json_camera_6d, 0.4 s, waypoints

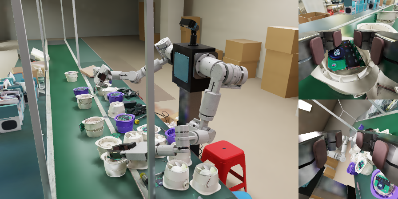R -299 -122 1926, 34 32 -88, -48 87 13, 45. L -213 288 1521, -84 10 53, 50 -22 84, 31. Camera 908, 0 -94 -34
{"right": {"position": [-0.299, -0.122, 1.926], "rotation": [-0.809, -0.379, -0.449, -0.479, 0.868, 0.131], "gripper": 0.045}, "left": {"position": [-0.213, 0.288, 1.521], "rotation": [-0.205, -0.970, -0.135, 0.498, -0.222, 0.838], "gripper": 0.031}}

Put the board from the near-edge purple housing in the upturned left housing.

{"right": {"position": [-0.299, -0.122, 1.926], "rotation": [-0.809, -0.381, -0.449, -0.480, 0.868, 0.129], "gripper": 0.044}, "left": {"position": [-0.213, 0.292, 1.523], "rotation": [-0.204, -0.969, -0.136, 0.501, -0.223, 0.836], "gripper": 0.031}}
